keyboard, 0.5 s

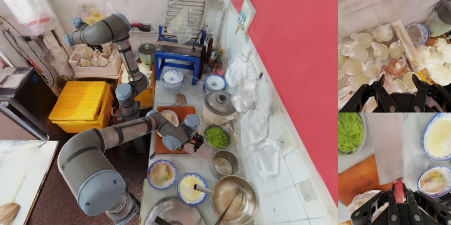R 72 967 443, -13 99 6, -44 0 -90, 28. L -635 916 1336, 12 97 23, 90 -1 -43, 84. Camera 1091, 0 81 58, 100 0 0

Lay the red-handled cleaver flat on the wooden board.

R> d18 r3 w41 k1 e8 l1 x28 L> x1
